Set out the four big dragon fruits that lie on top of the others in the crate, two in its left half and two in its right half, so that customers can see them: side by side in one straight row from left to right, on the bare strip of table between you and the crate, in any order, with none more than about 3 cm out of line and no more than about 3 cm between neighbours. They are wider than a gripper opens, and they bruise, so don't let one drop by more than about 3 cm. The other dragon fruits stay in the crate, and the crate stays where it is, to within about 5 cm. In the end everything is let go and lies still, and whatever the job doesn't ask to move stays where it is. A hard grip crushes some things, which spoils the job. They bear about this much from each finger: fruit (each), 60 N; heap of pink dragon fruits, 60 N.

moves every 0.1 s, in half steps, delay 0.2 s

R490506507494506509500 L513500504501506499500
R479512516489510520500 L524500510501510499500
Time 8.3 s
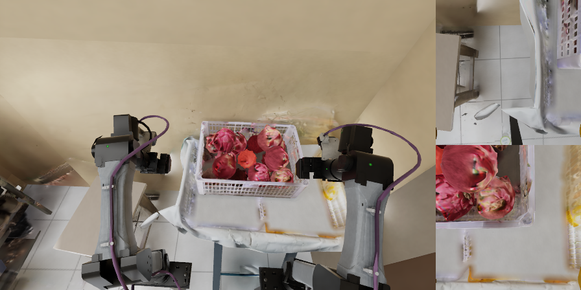C552 R581646340502586550600500496093 L446653343504590543600497498093

R464518526482518533500 L540502517503518497500
R448520530479522541500 L557502522504526493500
R434522530478524546500 L565504528506530491500
R427524529475526548500 L574504530506536489500
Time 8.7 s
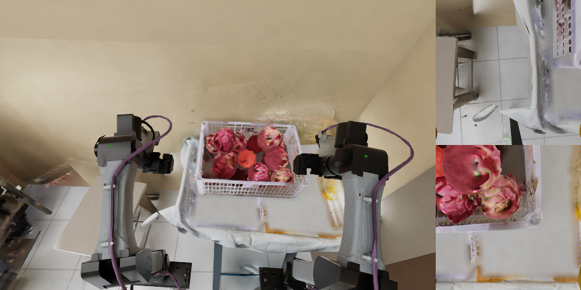C552 R579649345496589544599509490093 L450653344506590544600497493093

R423526531474528550500 L584504532506542489500
R420526533472530551500 L588504533507544487500
R417526533471530550500 L594502533508546486500
R413522535468528550500 L594498533511546486500
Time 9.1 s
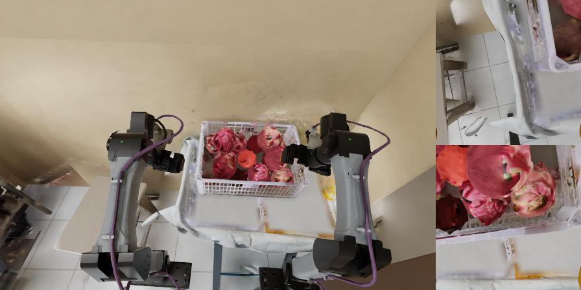C552 R568655351481592535593528478093 L460654348516589543597494476093

R435512521476522538500 L571494525508536489500
R434510519475520537500 L574494525508536489500
R430510521474522538500 L578492526510538487500
R441506518478516531500 L568486522510532487500
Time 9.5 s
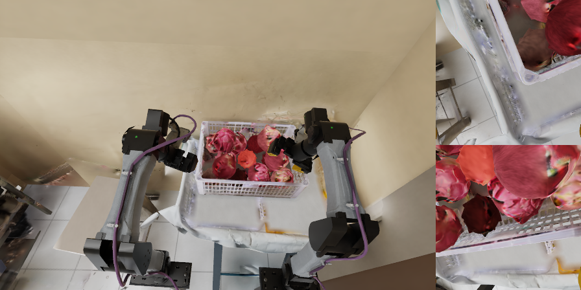C552 R558660357468591527584541464093 L470656351527588540591491459093

R434514519472516534500 L574482525513532487500
R435512521472516534500 L575476526513532487500
R439506519475514531500 L571476522513530487500
R442506516475514531500 L567478520511528489500
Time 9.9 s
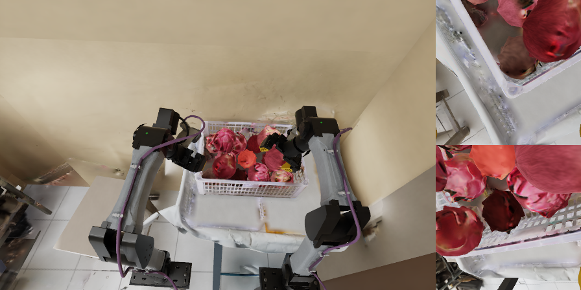C552 R550662362457588521575548454093 L479657354535586537584489447093

R449504512476514530500 L558480518510524490500
R452500512478512529500 L557478516510524490500
R455500509479510527500 L553480515508522489500
R465498505483506520500 L540480511508516489500
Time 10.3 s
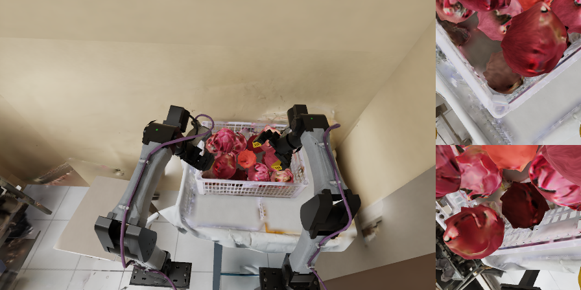C552 R543665365448584516566551445093 L486658356540585535578488438093

R467498502485506519500 L535480509507514490500
R470496502485506519500 L535478509507514490500
R470496505485506519500 L538480509507514490500
R470500505483506520500 L538482509507516490500
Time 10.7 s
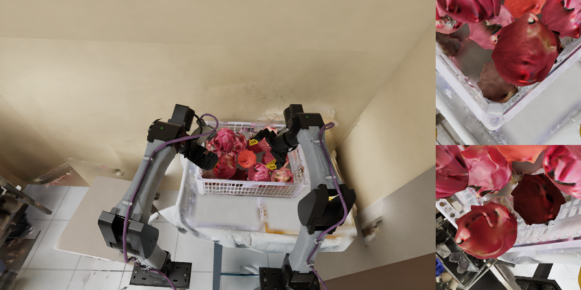C552 R540665367442581513560553440093 L489658357543584534575488435093

R470500505483506520500 L538482509507514490500
R470498502486504517500 L535480509507514490500
R477496500487502513500 L528480508506512491500
R480494497490500510500 L524478507507510493500
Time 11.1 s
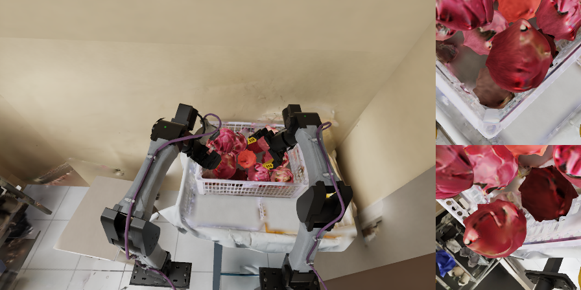C552 R537666368438578511555553436093 L492658358544584532573487433093

R484494496492500509500 L521480504507510493500
R487498493492500509500 L520480503506508491500
R487498493492500506500 L520480503504508493500
R487498493492500506500 L517482503504508493500
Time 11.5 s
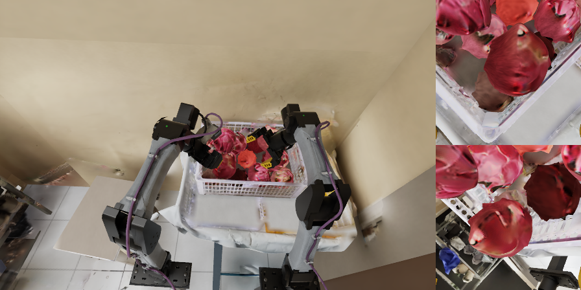C552 R536666369437577511554554436093 L493657359545583532572487432093

R490498493492500506500 L513490501504506496500
R491500492493500504500 L504500499
R497500492
R500500494
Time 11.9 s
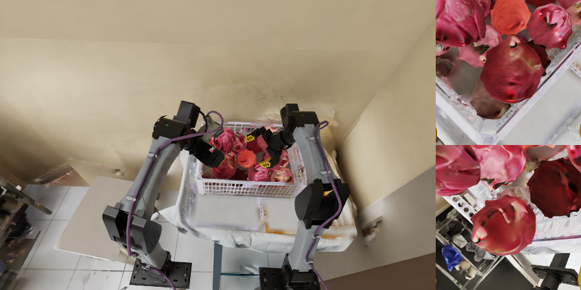C552 R535665369435575510553554434093 L495655359549581533569487429093

L499504499
L499504499
L497504497
L497504497
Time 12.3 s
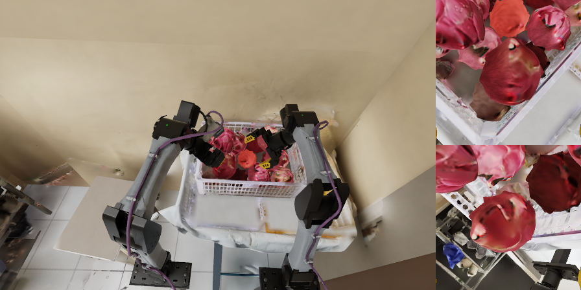C552 R535665368434575508552553433093 L496655359549580533569487429093

L497504497
L499504499
L499504499
hold
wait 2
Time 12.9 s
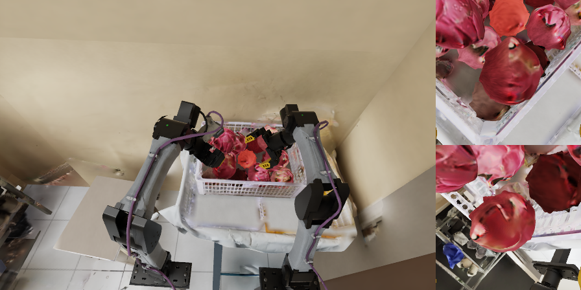C552 R535665368434575508552553433093 L496655359549581533569487429093

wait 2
R487516504 L503520497
R475530509 L506542497
R458548515500498497500 L510566496
R449554523 L514564500506498497500
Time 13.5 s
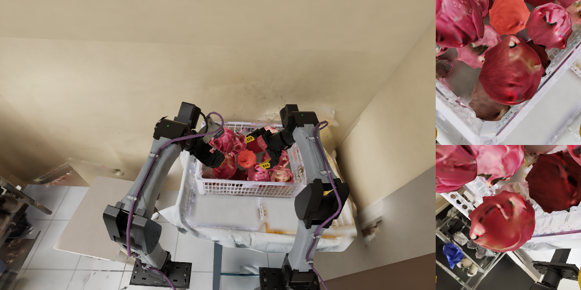C552 R534667367434575506552552432093 L496660359549582530569486429093

R459546527506500497500 L514540505511496494500
R462554533507502496500 L514536511514496494500
R465556536506504494500 L514534514514494494500
R464560534506502494500 L513538513513494496500
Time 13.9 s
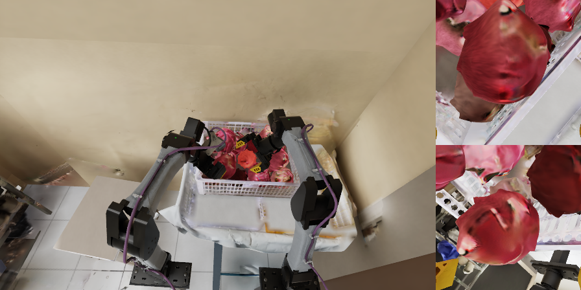C552 R526673368434575504554551433093 L498674357549583528568484428093

R473550530506502494500 L510520513511494497500
R481544529506504494500 L507512515513494496500
R485538527506504494500 L504506516513494496500
R486538526506504494500 L502512510508494497500
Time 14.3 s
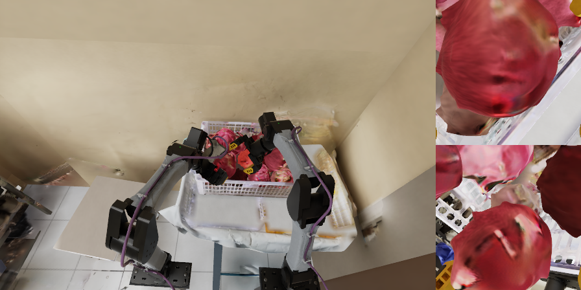C552 R520679370434575503555551434093 L500682357550582529567484428093

R486538523503502494500 L503508508508494497500
R489538520503502494500 L503504508508494497500
R490534518503502494500 L503502508507494499500
R490530518504502496500 L501500507507494499500
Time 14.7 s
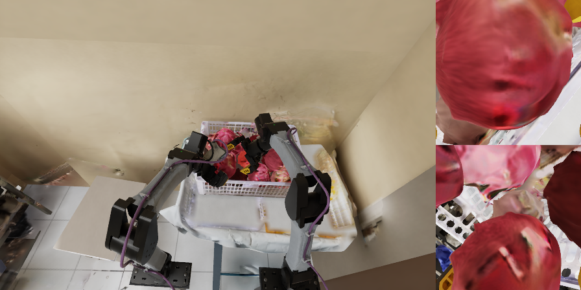C552 R518682371435576503555551434093 L501687357551581530567485428093

R493528516504502496500 L501496507507494499500
R493530513503504494500 L501498507506494500500
R494530509503504494500 L503494511506494500500
R496526510503502494500 L500492511506494500500
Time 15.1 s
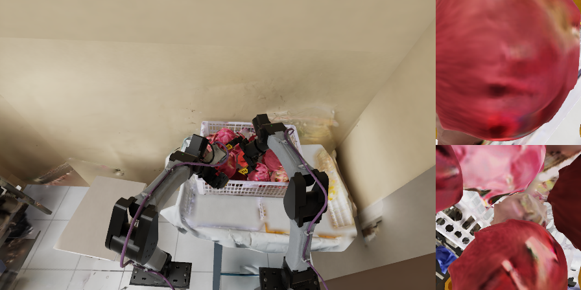C552 R516684372435576504555551434093 L501689357551580531567485428093

R499520510504502496500 L499492510504494501500
R500514514504502496500 L496494507501494501500
R502514513504502496500 L494496506
R502514513504502496500 L494496506
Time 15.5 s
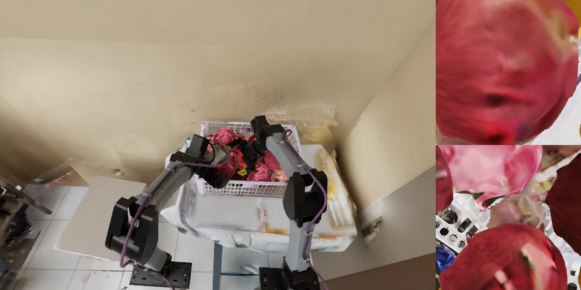C552 R516685371435576503555550433093 L502688357552579532567485427093

R502514513504502496500 L494496506
R500514511504502496500 L496496504
R501514507 L497494506
R500510503 L499494504
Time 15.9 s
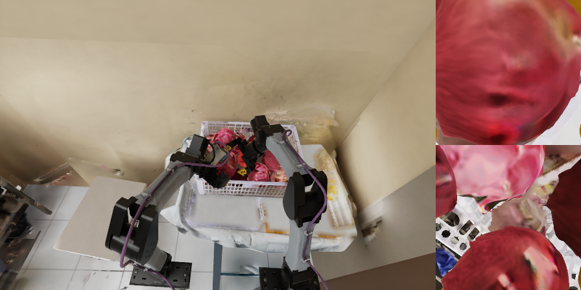C552 R516686373436576505555551434093 L502688358551580532568486428093

R501506501 L500494503
L500494503
L501494501
L501494501
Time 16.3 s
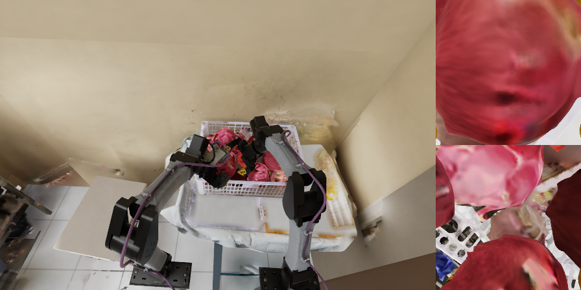C552 R516687373437577505556550434093 L501689358550580533569486429093

L501494501
R493498493 L506494506
R489498489 L509496508
R487496487 L510496510
R486490489 L511498511
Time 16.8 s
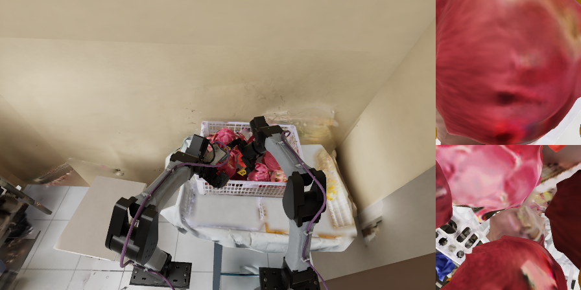C552 R515689372437577504556549433093 L502688358550580533569486429093

R483490486 L513502513
R483490483 L513506513
R480490480 L511510514
R480492478 L511516514
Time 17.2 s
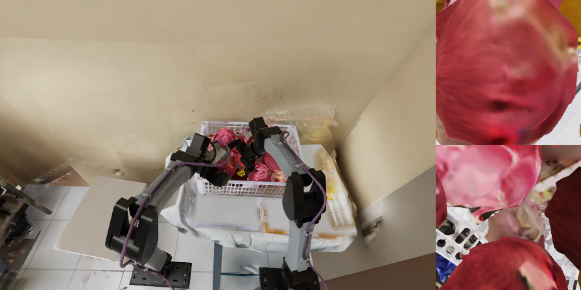C552 R515688372437577506555550433093 L503686359551579534569487429093

R483492478 L510516513
R486492478 L510514510
R486492478 L510512507
R486492478 L510512507
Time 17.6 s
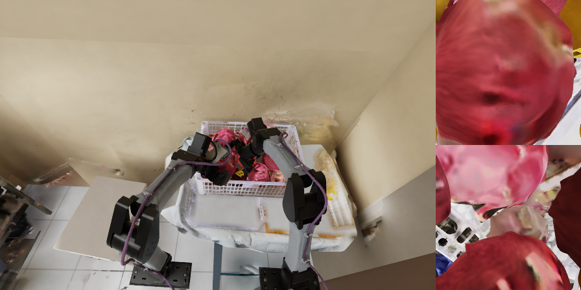C552 R514688372437577507555551434093 L503687360550579535570487429093

R486492478 L510512507
R487492479 L510512507
R487492482497496503495 L510510507499502499495
R488492480496496504495 L509506503500504497495
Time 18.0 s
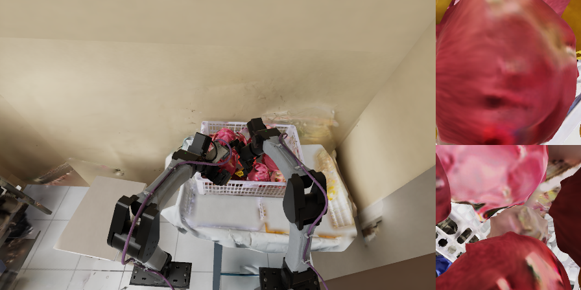C552 R514688372438578508555551434093 L503688360549580534570487430093

R488492480496496504495 L508504500500504497495
R487492482496496504505 L508504500500504497505
R487492482494494503500 L507502501
R487492482494494503500 L507502501
